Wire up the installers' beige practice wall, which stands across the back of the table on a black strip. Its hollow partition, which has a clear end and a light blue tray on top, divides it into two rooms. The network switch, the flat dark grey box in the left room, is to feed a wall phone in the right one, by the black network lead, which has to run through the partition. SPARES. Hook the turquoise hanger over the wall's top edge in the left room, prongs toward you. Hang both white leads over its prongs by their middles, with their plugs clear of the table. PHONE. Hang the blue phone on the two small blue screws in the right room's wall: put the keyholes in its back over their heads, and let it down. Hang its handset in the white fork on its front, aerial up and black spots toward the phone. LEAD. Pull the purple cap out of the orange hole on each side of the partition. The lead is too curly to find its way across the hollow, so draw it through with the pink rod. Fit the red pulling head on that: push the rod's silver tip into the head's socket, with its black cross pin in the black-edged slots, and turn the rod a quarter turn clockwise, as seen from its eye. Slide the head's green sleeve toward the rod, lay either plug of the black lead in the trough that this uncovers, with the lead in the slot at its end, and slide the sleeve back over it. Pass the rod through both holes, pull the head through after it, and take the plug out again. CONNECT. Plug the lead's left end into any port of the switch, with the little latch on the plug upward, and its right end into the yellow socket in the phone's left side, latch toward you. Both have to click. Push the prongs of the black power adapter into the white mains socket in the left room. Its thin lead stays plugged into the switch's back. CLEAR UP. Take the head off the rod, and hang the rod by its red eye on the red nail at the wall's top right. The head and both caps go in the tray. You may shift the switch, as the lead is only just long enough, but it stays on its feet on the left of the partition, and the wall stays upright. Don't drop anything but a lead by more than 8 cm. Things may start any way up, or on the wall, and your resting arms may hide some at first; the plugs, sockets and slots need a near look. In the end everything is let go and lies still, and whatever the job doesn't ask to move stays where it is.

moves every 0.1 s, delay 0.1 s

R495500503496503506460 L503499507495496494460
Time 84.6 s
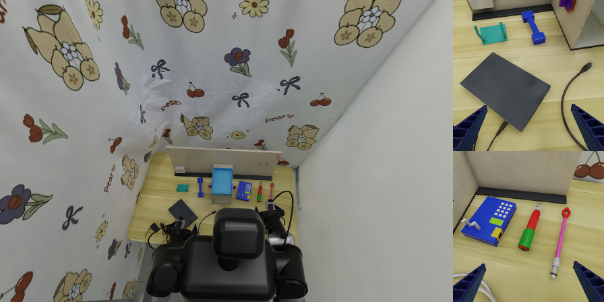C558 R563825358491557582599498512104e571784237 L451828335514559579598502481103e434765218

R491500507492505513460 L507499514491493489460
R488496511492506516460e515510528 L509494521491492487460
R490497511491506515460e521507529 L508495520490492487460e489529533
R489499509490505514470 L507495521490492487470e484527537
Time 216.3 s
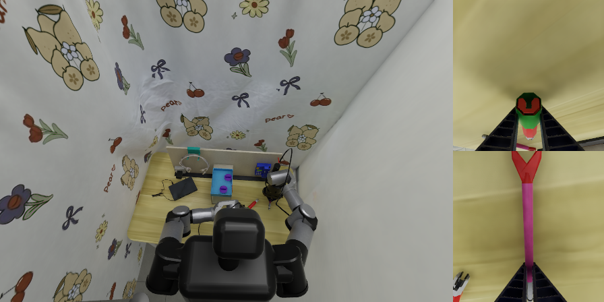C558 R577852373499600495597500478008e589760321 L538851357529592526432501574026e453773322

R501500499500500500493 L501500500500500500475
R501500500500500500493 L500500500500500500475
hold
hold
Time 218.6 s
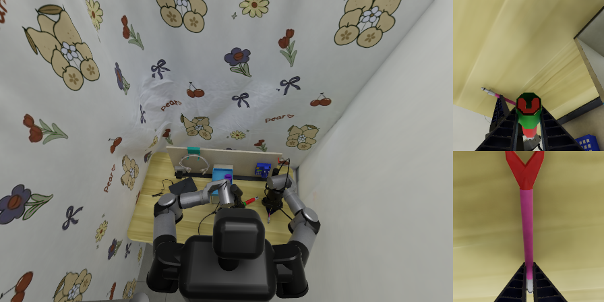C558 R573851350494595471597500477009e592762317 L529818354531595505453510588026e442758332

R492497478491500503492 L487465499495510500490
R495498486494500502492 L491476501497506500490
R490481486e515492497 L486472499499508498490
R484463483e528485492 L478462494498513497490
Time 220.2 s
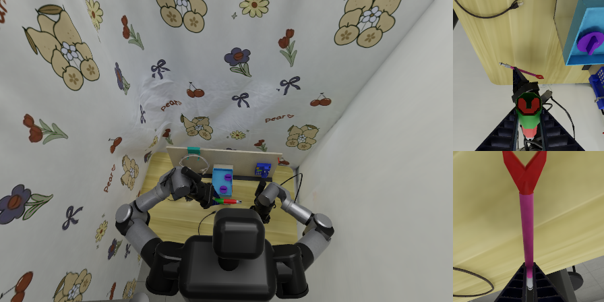C558 R546835331486596477579497438009e605759308 L496781349555583498511496599026e404748318

R466497485504517499493 L472497503513509492490
R469496487503517499493 L474504501513509493490
R471495487502517500493 L475509502514508494490
R475495489501517500493 L478515501514507495490
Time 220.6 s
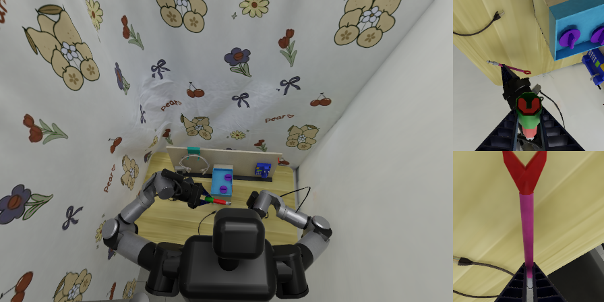C558 R533834326484598487559499419008e604763307 L485780350564576505524474593026e394750304

R477495489500517500493 L480520501515507495490
R479494491499517501493 L482526501516506495490
R481494492498517502493 L484529501516505495490
R484493494497518503493 L484530500516505496490
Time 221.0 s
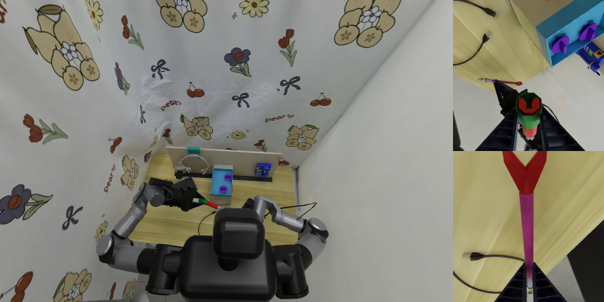C558 R525833323481598490536498407008e601767305 L477789351571569515531450581026e391756289

R486492495497518503493 L484530501516505496490
R487491496496518504493 L484530501515505495490
R487490496495517504493 L484531501515505495490
R486489497494517504493 L489519501508501497490
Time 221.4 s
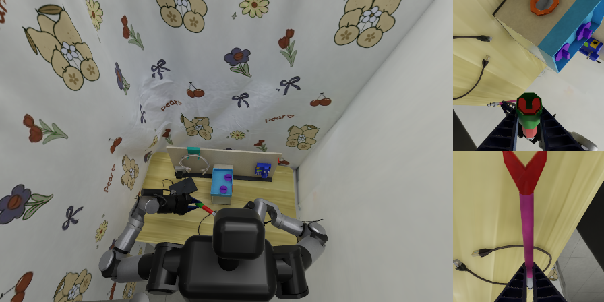C558 R520830321474596491510493401008e601770301 L471801351577559524535429561026e394765276

R485488497494517504493 L496506500
R486486497492516504493
R486484497491515504493
R486483499490515504493
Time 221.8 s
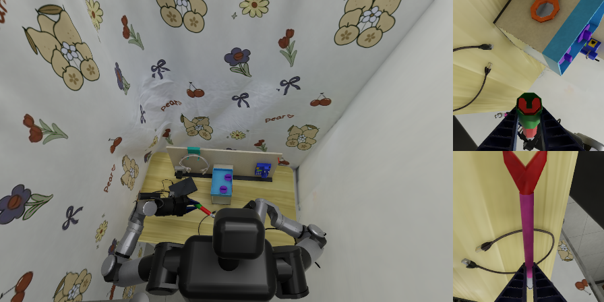C558 R514825320467594488486483403008e599772300 L470804351578557526534426559026e396767272

R485483499489515504493
R485482500488515504493
R485481500488514504493
R490479500488514504493e500497505
